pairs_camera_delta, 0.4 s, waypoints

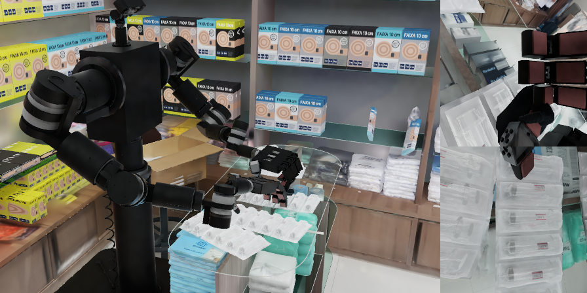R 100 241 1788, -41 24 88, 85 44 28, 117, tips -37 84 168, 79 207 223, 74 235 199, 64 257 170. L 253 177 1942, -6 83 -55, -100 -6 2, 0, tips -17 -101 152, -14 -108 127, -28 -105 87, -27 -124 63. Camera 873, 0 -94 -34

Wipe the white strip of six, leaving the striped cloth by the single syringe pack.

R: position x=+0 y=+1 z=+1 rotation rx=-0.1 ry=+0.1 rz=+0.1 thumb thumb_x=-1 thumb_y=+0 thumb_z=-1 index index_x=+0 index_y=+0 index_z=+0 middle middle_x=+1 middle_y=+1 middle_z=+1 ring ring_x=+0 ring_y=+0 ring_z=+0 | L: position x=+15 y=-13 z=+22 rotation rx=+0.2 ry=+0.0 rz=-0.2 thumb thumb_x=+0 thumb_y=+0 thumb_z=+0 index index_x=+0 index_y=-1 index_z=+1 middle middle_x=+1 middle_y=+0 middle_z=+0 ring ring_x=+1 ring_y=+1 ring_z=-1
